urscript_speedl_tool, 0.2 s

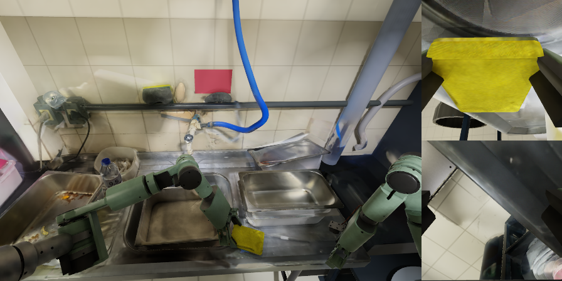R 390 636 287, -4 100 1, 70 2 71, 75. L 101 676 365, 50 85 -16, 31 0 95, 62. Base. Camera 836, 1 60 80, 100 -2 0

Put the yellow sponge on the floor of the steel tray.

speedl(in_tool([0.000, 0.000, 0.000, 0.00, 0.00, 0.00]), a=5) # right
rq_move(0) # right
speedl(in_tool([-0.002, -0.008, -0.063, -0.01, -0.01, -0.01]), a=5) # left
rq_move(59) # left
set_base([0.000, 0.000, 0.00])
